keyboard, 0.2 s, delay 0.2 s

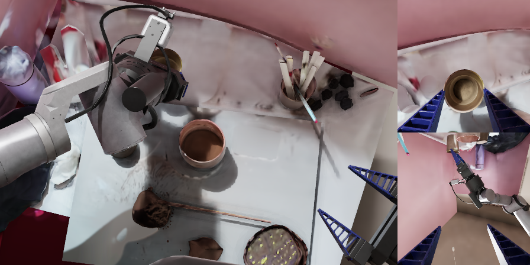R 206 966 148, -80 0 60, -60 0 -80, 79. L -65 1126 399, 24 81 54, 91 0 -41, 64. Camera 1230, 0 97 24, 100 0 0

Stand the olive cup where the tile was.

L> d25 s12 e1 x2
